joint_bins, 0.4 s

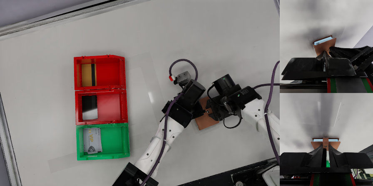R joints 13 101 61 -51 0 98, 279 -200 34, -1 1 -100, -99 -10 1, 20. L joints -51 138 111 -38 16 -60, 287 -161 33, 5 -49 -87, 9 -87 49, 0. Camera 294 66 1162, 10 -3 -99, -27 -96 0

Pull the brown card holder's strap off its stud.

105 129 124 133 91 103 21 128 128 128 128 128 128 0
